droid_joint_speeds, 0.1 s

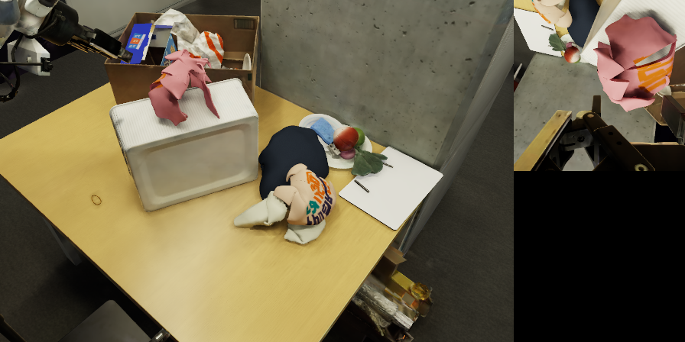R joints 67 19 -21 -83 -36 120 52, 587 467 509, 68 -14 -72, -5 97 -24, 62. Camera 223 -261 950, 51 47 -72, 68 -73 0

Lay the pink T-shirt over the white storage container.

[0.00, 0.00, 0.00, 0.00, 0.00, 0.00, 0.00, 0.30]
